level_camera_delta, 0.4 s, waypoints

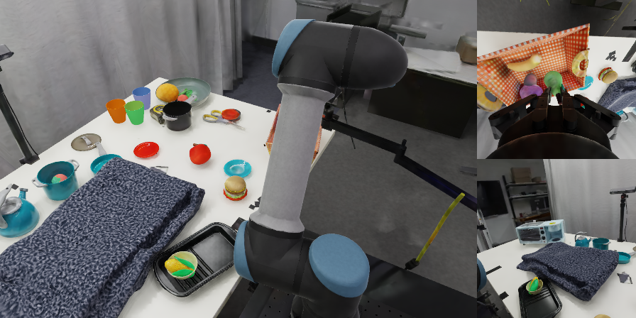R 199 734 1123, -44 90 0, -45 -22 -87, 19. Camera 892, 0 64 77, 100 0 0

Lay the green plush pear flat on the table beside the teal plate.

R416463495495475455482
